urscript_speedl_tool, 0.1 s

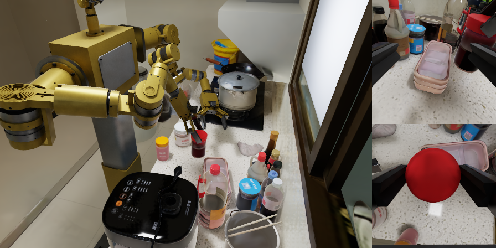R 62 644 849, 47 88 -7, -14 0 -99, 70. L 140 670 935, 11 30 -95, -98 -14 -16, 91. Camera 873, 0 56 83, 100 0 0

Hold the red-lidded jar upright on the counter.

speedl(in_tool([0.000, 0.000, 0.000, 0.00, 0.00, 0.00]), a=5) # right
rq_move(173) # right
speedl(in_tool([-0.022, 0.202, 0.065, -0.08, 0.33, 0.43]), a=5) # left
rq_move(1) # left
